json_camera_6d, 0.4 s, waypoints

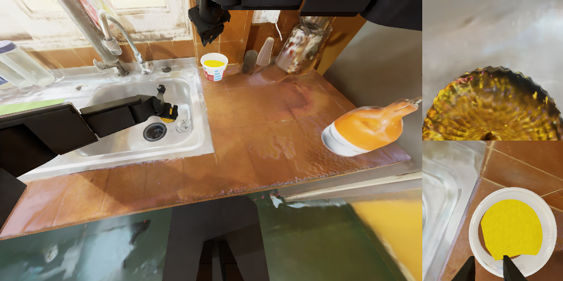R -16 -342 406, -14 -2 99, 84 -53 11, 20. L -227 -140 614, 8 0 100, 99 14 -8, 99. Base. Camera 328, 0 -50 -87
{"right": {"position": [-0.016, -0.342, 0.406], "rotation": [-0.524, -0.847, -0.087, 0.840, -0.531, 0.110], "gripper": 0.020}, "left": {"position": [-0.227, -0.140, 0.614], "rotation": [0.144, -0.989, -0.010, 0.986, 0.145, -0.082], "gripper": 0.099}, "base": [0.000, 0.000, 0.000]}

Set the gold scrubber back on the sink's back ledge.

{"right": {"position": [-0.010, -0.343, 0.395], "rotation": [-0.520, -0.849, -0.093, 0.842, -0.528, 0.116], "gripper": 0.022}, "left": {"position": [-0.227, -0.140, 0.620], "rotation": [0.140, -0.990, -0.006, 0.986, 0.140, -0.090], "gripper": 0.100}, "base": [0.000, 0.000, 0.000]}
